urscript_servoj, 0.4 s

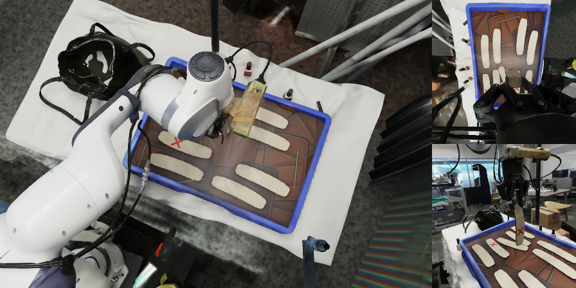R joints -10 -1 -14 -116 -6 117 -110, 503 -246 291, 0 -10 -99, -100 5 0, 42. Camera 229 -324 1272, 21 7 -97, 33 -95 0
servoj([-0.1798, -0.0203, -0.2383, -2.0212, -0.0978, 2.0422, -1.9141])
rq_move(133)

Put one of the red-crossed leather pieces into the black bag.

servoj([-0.1588, -0.0414, -0.1841, -2.0039, -0.0863, 1.9928, -1.8439])
rq_move(183)
